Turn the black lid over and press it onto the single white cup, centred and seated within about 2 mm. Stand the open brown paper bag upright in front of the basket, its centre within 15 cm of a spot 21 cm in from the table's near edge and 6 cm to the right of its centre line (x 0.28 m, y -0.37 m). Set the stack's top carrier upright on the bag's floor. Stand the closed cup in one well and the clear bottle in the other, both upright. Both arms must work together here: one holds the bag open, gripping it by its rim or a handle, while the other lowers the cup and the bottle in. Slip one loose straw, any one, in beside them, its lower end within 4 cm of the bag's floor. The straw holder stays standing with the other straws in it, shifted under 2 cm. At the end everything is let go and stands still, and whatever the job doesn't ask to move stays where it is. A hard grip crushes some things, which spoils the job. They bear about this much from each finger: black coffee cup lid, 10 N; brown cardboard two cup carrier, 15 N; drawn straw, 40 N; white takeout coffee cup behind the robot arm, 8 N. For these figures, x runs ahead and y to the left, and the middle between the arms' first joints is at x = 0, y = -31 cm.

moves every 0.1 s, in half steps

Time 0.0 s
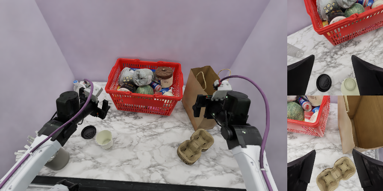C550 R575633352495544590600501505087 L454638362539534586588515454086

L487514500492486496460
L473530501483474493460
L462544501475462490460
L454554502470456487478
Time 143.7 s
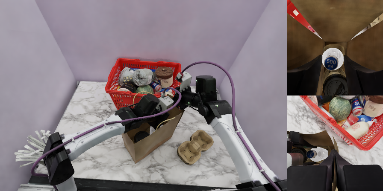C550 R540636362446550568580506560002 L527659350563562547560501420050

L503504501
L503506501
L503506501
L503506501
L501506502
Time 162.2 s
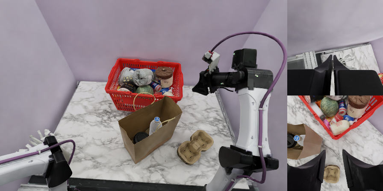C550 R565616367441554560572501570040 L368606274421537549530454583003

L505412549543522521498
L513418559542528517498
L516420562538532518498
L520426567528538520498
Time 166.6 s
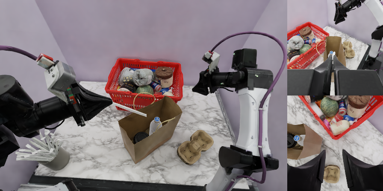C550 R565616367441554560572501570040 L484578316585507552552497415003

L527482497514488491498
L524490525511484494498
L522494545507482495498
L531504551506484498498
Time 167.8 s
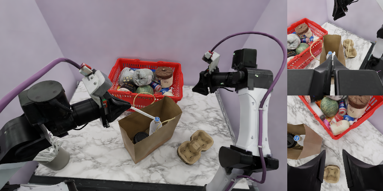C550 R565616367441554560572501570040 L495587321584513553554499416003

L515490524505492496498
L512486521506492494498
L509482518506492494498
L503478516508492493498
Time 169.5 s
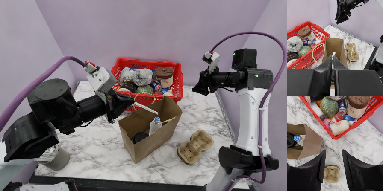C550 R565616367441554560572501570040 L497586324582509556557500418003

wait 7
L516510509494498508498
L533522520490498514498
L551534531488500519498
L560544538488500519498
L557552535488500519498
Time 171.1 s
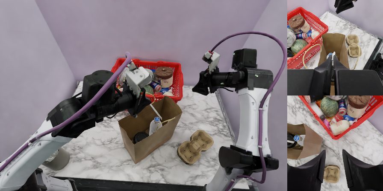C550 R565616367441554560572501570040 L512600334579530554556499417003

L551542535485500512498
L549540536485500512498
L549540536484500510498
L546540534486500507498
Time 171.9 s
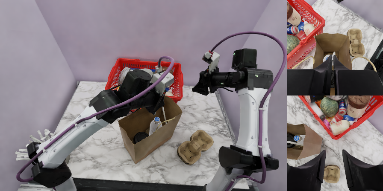C550 R565616367441554560572501570040 L526616344575545549557496418003

L542550528487500500498
L541548526489500498498
L538546525492500496498
L535548520492502496498
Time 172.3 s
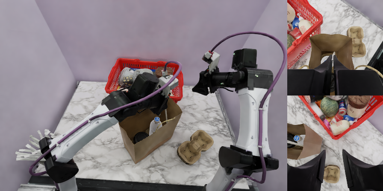C550 R565616367441554560572501570040 L531625346573550547557493418003

L529558517493502498498
L528564513492502501498
L526568512492500501498
L525562510492500501498
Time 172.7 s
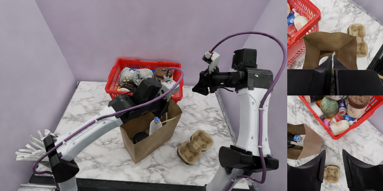C550 R565616367441554560572501570040 L533633347572553545557492418003

L524558508492502501498
L524554508492502503498
L524554506492502503498
L524558506491502505498
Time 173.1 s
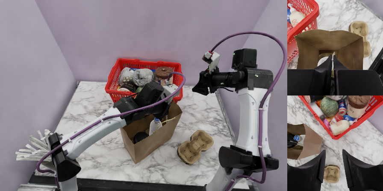C550 R565616367441554560572501570040 L535641348571556544557491418003

L521558505490502508498
L519544506491502505498
L519538506491502505498
L518528504492502503498
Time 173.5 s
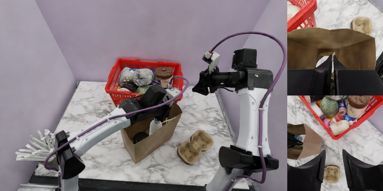C550 R565616367441554560572501570040 L536647349569559542558491419003

L518522504492502503498
L516514503
L518508502
L518504502
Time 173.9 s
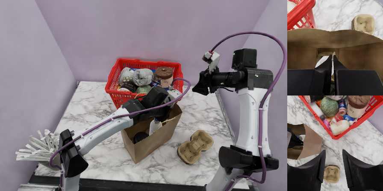C550 R565616367441554560572501570040 L537651350567562541558491419003

L520506503496502499498
L523506505
L520504503
L514502497
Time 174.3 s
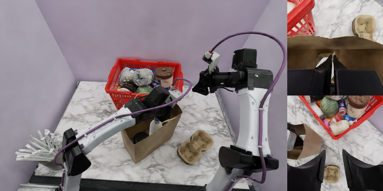C550 R565616367441554560572501570040 L538653351567562541558491419003

L511498496
L511496496
L511496496
L511496496
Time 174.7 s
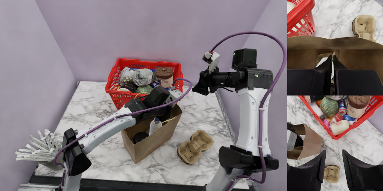C550 R565616367441554560572501570040 L539653351567562541558491419003

L509496497
L507500495
L504502494
L502502495
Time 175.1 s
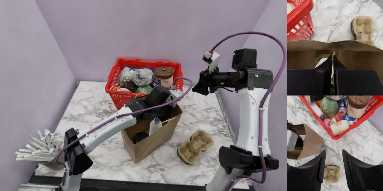C550 R565616367441554560572501570040 L540652351567562540557490419003

hold
hold
hold
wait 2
L502494506501500497514
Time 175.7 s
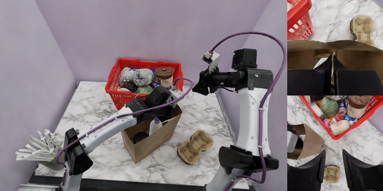C550 R565616367441554560572501570040 L540652350567563539557489419003

L506490506503500497512
L494476502506498494510
L482466496506498492500
L467460486504498494500
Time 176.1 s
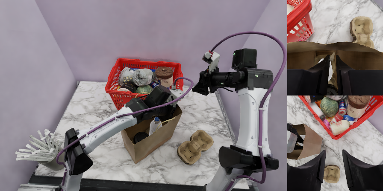C550 R565616367441554560572501570040 L540652350568562539557489418014

L452452479
L446414481508498493500
L441386485509496490500
L444364490515496488500
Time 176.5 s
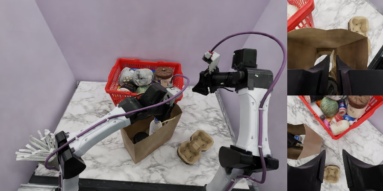C550 R565616367441554560572501570040 L536643347569560540557489418014

L449344495520496484500
L428358483521496493500
L406378474520494502500
L397392454518496508500
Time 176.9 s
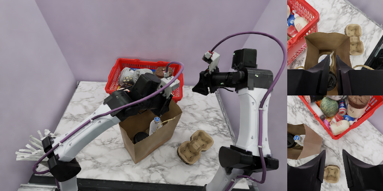C550 R565616367441554560572501570040 L530625344573553544556491417014

L403392441519500510500
L406406444516500509500
L406430451510498509500
L411458458506498511500
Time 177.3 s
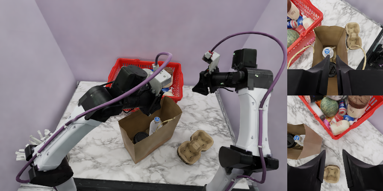C550 R565616367441554560572501570040 L520611337573551546555496417014

L431474474504496511500
L440482481505496509500
L443486484505496507500
L445490483505496507500
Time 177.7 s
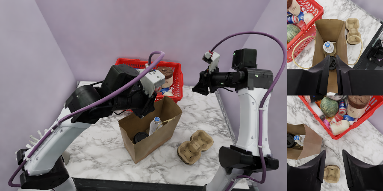C550 R565616367441554560572501570040 L514608333572553545555496417014

L446490485505496507500
L452494490505496507500
L457502494503496509500
L460506495503496509500
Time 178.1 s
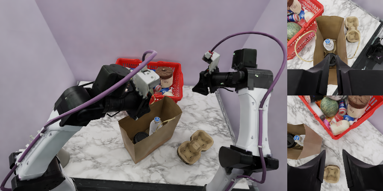C550 R565616367441554560572501570040 L510606330572554545555496417014

L461506493503496509500
L459500493505496507500
L463500496505496507500
L466500501505496507500
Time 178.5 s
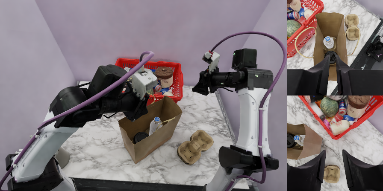C550 R565616367441554560572501570040 L508606329571554545555496417014

L473504503505496507500
L478504504505496507500
L479502505506496504500
L479502507506496504500
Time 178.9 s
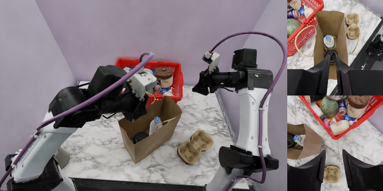C550 R565616367441554560572501570040 L507607328570556545555497417014

L481502507506496504500
L487496505
L493498505
L498502505
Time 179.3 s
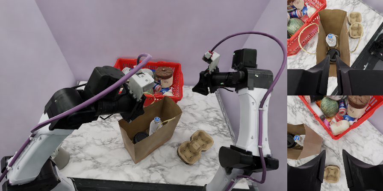C550 R565616367441554560572501570040 L505606328569555547556500417014

L501504504
L503502503
hold
L503498501
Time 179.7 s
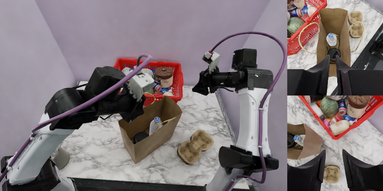C550 R565616367441554560572501570040 L504607329568556547557500418014

L503498501
L503498501
L504498501
L504498501
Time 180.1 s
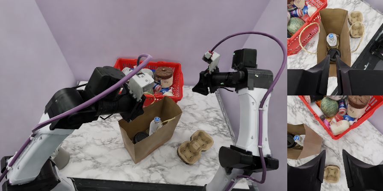C550 R565616367441554560572501570040 L504607329568556547557500418014

hold
hold
hold
hold
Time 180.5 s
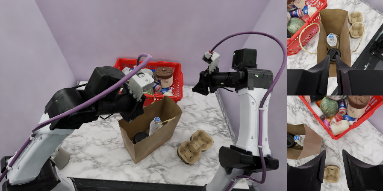C550 R565616367441554560572501570040 L505606329568556547557500418014

hold
hold
hold
hold
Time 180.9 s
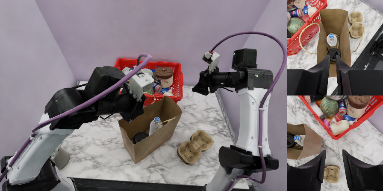C550 R565616367441554560572501570040 L505606329568556547557500418014

done
